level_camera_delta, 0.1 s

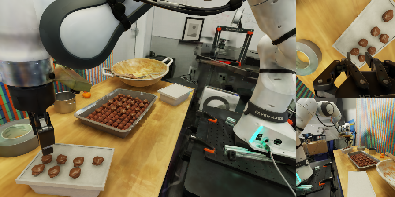R -221 302 309, 0 100 0, 66 0 -75, 38. Camera 417, 5 44 90, 99 -11 0

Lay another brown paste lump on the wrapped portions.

R493518498500500500499
